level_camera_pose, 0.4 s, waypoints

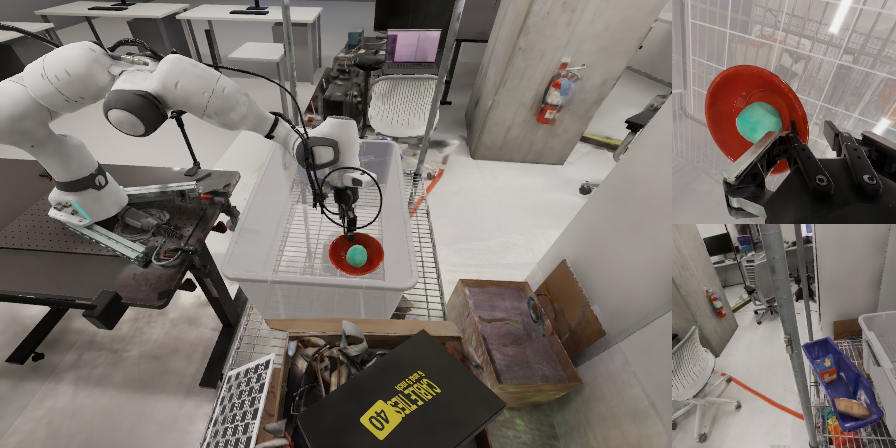R 37 671 618, 7 94 -33, -19 33 92, 40. Camera 720, 0 71 70, 100 0 0
R509668404507594467481533592040

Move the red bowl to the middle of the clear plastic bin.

R510669403507594466480535592000
